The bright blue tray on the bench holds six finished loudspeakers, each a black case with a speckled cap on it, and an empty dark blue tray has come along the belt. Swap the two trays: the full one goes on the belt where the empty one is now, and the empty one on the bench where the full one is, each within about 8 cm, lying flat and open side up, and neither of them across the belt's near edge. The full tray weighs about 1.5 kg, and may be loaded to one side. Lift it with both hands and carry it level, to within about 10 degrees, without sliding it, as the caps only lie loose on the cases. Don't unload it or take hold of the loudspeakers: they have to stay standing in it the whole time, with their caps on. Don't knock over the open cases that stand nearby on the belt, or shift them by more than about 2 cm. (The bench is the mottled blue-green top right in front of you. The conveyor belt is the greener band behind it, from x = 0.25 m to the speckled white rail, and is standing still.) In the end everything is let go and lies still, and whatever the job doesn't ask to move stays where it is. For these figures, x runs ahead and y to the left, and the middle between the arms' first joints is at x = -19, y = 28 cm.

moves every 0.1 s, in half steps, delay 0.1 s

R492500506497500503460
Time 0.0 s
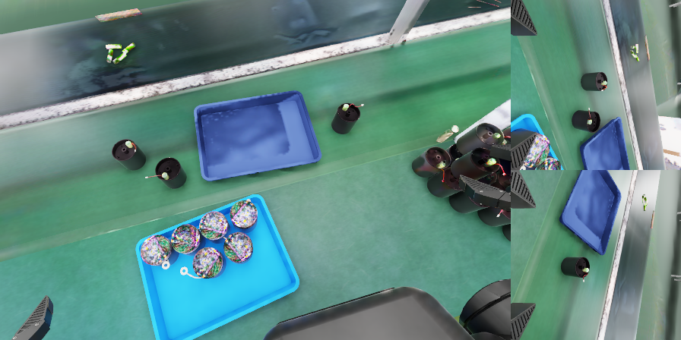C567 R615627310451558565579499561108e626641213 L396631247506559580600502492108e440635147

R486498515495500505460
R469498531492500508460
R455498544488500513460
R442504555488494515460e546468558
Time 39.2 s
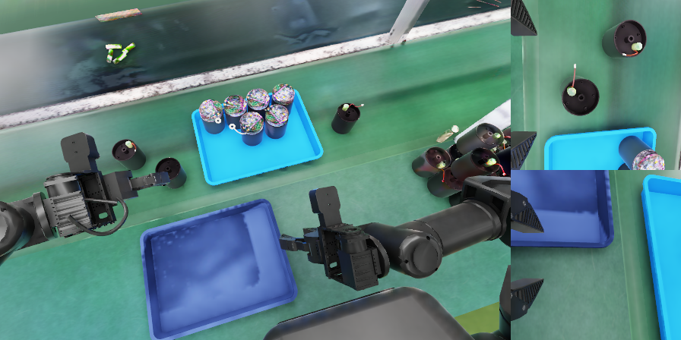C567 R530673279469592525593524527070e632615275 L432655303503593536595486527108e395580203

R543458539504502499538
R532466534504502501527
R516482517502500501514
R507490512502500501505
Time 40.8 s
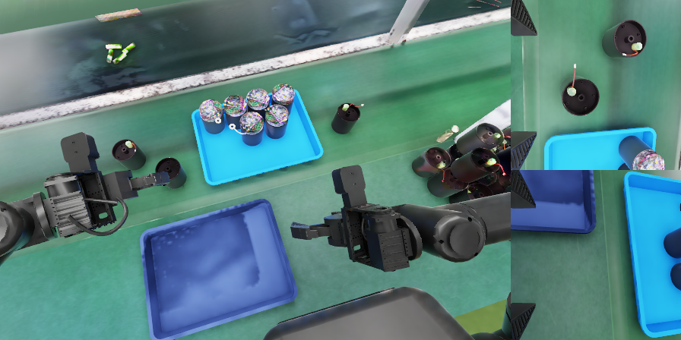C567 R537666285470591527593523527108e640603272 L432655303503593536595486527108e395580203

hold
hold
hold
hold
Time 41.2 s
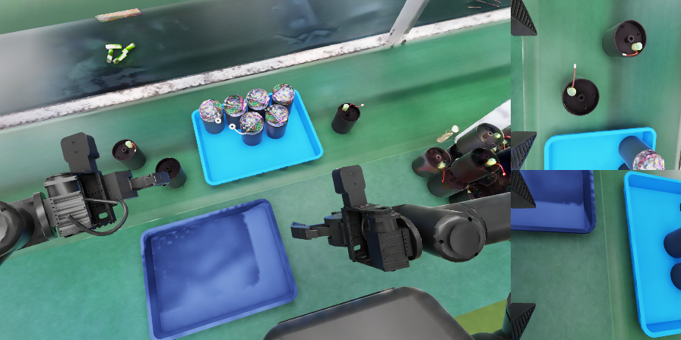C567 R537666285470591527593523527108e640603272 L432655303503593536595486527108e395580203

done
